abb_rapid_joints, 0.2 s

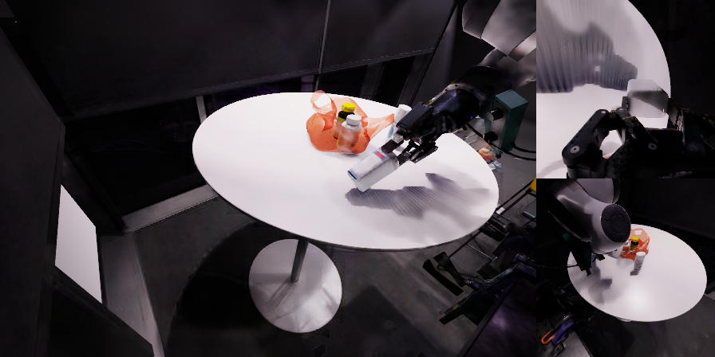R joints -33 21 25 -140 71 135 -58, 474 81 89, 19 74 -64, 15 63 77, 60. Camera 294 520 332, 65 -44 -62, -54 -84 3
MoveAbsJ [-33.4,20.7,25.2,-140.3,71.2,134.8,-57.7], vmax, fine, tool0;
g_MoveTo 59.5;

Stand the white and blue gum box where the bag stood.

MoveAbsJ [-33.9,21.6,24.6,-140.1,70.3,134.7,-58.2], vmax, fine, tool0;
g_MoveTo 19.5;
